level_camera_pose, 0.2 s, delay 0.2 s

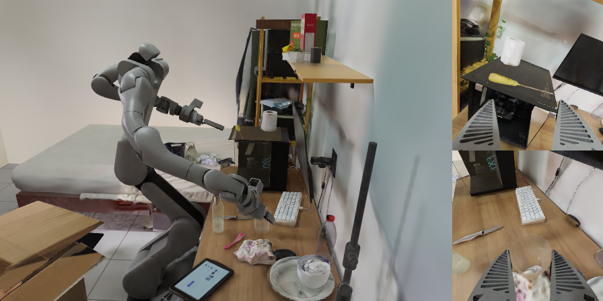R 145 731 1208, 36 71 61, 87 -1 -50, 83. L -22 535 1818, 93 37 -9, 4 -33 -94, 119. Camera 862, 0 34 94, 100 0 0
R536683552536571561587499450083 L494634704593537491504467406119

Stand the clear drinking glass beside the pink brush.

R532688568533571563589500454078
